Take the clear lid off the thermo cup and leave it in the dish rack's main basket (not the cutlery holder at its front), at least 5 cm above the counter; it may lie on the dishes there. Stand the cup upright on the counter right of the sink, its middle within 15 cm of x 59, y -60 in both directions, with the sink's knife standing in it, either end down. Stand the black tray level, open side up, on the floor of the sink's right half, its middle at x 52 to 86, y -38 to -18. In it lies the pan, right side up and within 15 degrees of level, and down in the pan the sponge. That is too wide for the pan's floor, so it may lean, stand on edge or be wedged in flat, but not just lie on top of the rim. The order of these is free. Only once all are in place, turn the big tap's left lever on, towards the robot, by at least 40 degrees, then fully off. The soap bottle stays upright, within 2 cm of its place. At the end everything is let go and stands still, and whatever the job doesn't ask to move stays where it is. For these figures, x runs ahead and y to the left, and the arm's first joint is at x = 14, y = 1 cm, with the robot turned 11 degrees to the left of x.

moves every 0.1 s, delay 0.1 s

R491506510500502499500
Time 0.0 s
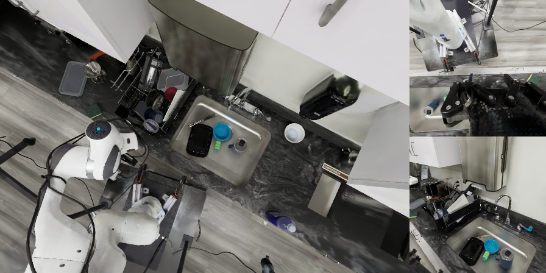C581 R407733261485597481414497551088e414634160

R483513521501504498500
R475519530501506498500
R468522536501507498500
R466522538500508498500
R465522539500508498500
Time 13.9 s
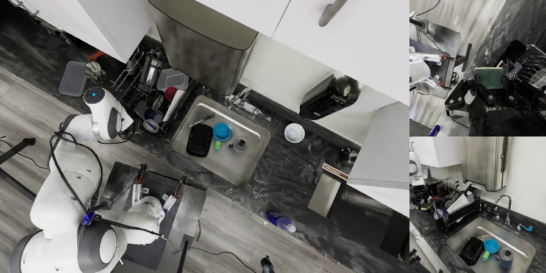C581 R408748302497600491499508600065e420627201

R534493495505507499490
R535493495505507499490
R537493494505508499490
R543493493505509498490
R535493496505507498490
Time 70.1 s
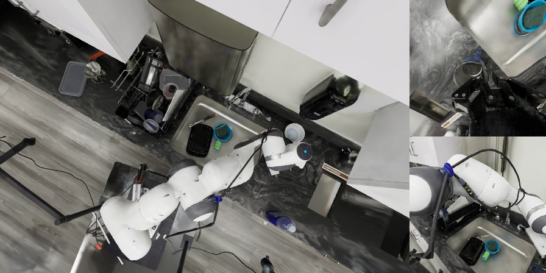C581 R599780268501600502473498596030e488677233

R458452493497501502500
R451465490496501503500
R453474487495501502500
R459479486495501501500
R465482485495502500500
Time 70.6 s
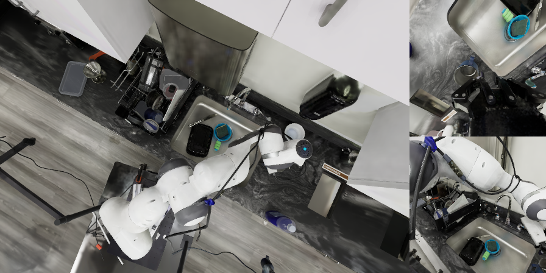C581 R590771271500600503472497596030e482667232

R470482485496502500500
R475482485496502500500
R478482485496502499500
R480482485496502499500
R481482486496502499500
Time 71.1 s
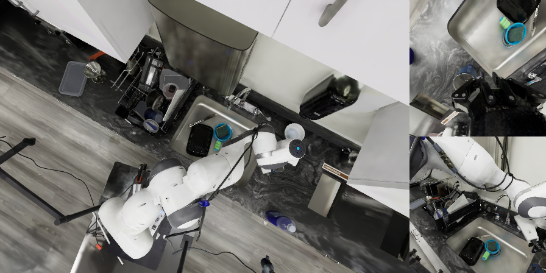C581 R583770271499600503471497596030e478660232

R481482487496502499500
R485483487496502499500
R487483487496502499500
R490484487496502499500
R492485487496502499500
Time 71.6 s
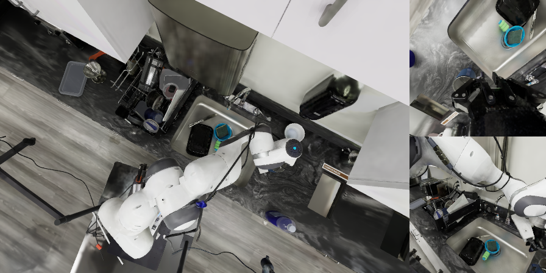C581 R580769271499600503471497596030e476658232

R493485487496502499500
R493485487496502499500
R493486490497502499500
R494489493
R495494496
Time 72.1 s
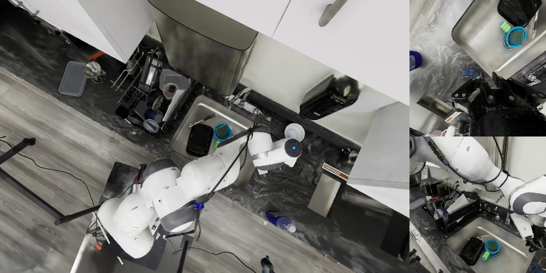C581 R578766268500600500473500596030e474655231

R498499498
R500502499
R502503500
R502503501
R503502502
